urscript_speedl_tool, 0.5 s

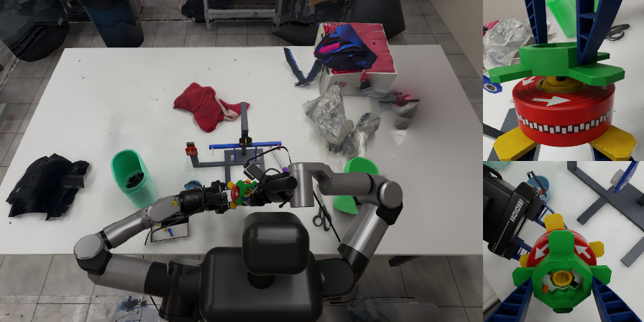R 23 965 436, -48 82 31, 63 8 77, 61. L -19 1033 462, 89 34 30, 15 41 -90, 44. Camera 1157, -1 86 51, 100 1 0

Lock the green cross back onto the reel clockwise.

speedl(in_tool([0.000, 0.000, 0.018, 0.00, 0.00, 0.00]), a=5) # right
rq_move(142) # right
speedl(in_tool([0.000, 0.000, 0.000, 0.00, 0.00, 0.00]), a=5) # left
rq_move(205) # left
